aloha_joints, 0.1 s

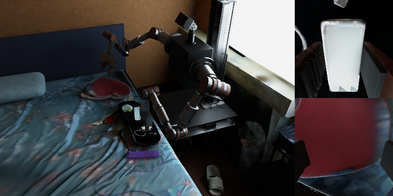R joints -62 43 98 -118 56 126 -7, 467 -455 205, 27 2 -96, 59 -79 15, 72. L joints -115 -89 149 -112 -27 121 -83, 338 167 49, -1 1 -100, 0 -100 -1, 33. Camera 821 1538 1290, -28 -78 -56, -94 34 0
[-2.007, -1.546, 2.597, -1.959, -0.467, 2.104, -1.444, 0.45, -1.080, 0.752, 1.716, -2.059, 0.984, 2.198, -0.126, 1.00]

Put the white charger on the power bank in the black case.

[-2.072, -1.603, 2.566, -1.985, -0.524, 2.195, -1.484, 0.36, -1.080, 0.752, 1.716, -2.059, 0.984, 2.198, -0.126, 1.00]
